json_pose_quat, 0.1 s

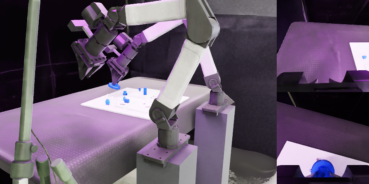R 470 -120 83, 64 18 -75, 26 -96 -1, 30. L 311 266 199, 75 -1 -67, 0 -100 1, 28. Camera -328 951 382, 51 -82 -25, -85 -53 0
{"right": {"position": [0.470, -0.120, 0.083], "rotation": [0.052, -0.927, -0.122, -0.350], "gripper": 0.030}, "left": {"position": [0.311, 0.266, 0.199], "rotation": [0.007, 0.913, 0.002, 0.408], "gripper": 0.028}}

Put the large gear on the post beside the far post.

{"right": {"position": [0.455, -0.101, 0.086], "rotation": [0.059, -0.920, -0.143, -0.361], "gripper": 0.020}, "left": {"gripper": 0.027}}
